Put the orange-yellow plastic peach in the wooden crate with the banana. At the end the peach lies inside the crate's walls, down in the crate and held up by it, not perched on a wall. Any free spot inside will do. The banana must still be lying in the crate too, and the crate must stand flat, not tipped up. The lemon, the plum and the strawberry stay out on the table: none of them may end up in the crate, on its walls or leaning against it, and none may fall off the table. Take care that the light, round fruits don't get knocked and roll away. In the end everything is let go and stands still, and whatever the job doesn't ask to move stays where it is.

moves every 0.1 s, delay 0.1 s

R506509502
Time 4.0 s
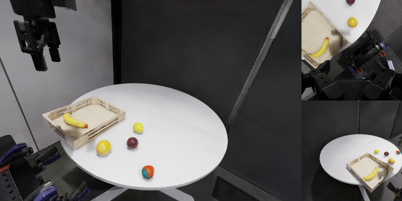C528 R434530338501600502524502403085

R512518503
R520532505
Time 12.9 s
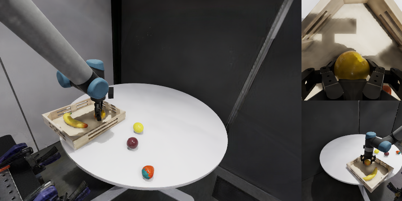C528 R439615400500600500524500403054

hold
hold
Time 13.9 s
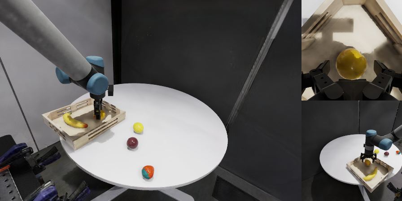C528 R439610400499600499524499403085

R502449502
R501453502
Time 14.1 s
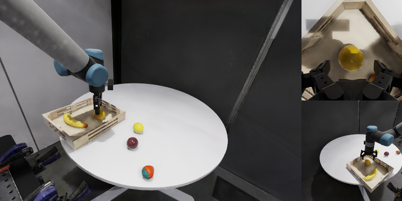C528 R439599400499600499524499403085

R501463502
R501469502
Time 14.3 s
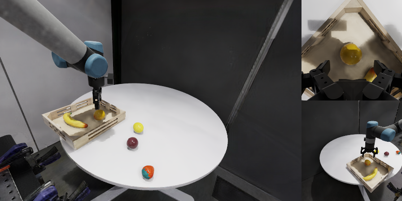C528 R439594400499600499524499403085

R501483502
R501490502
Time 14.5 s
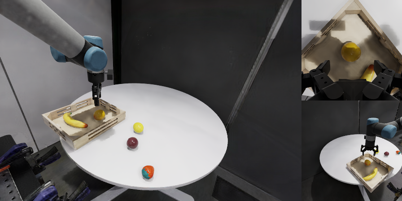C528 R439589400499600499524499403085

R501497501
R501497501
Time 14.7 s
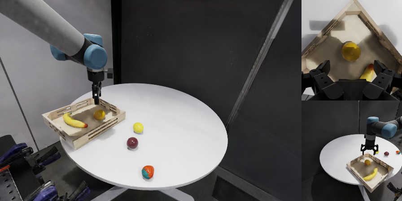C528 R439588400499600499524499403085

R501497501
R500497501
R500498501
hold
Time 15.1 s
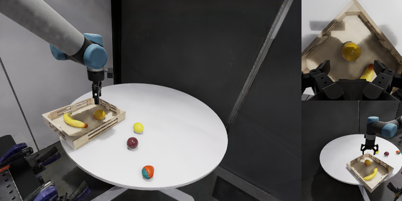C528 R439588400499600499524500403085

hold
hold
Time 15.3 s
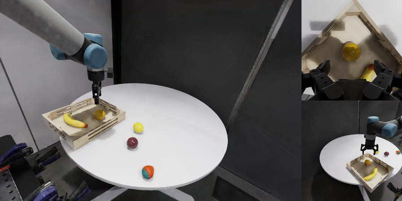C528 R439588400499600499524500403085

hold
hold
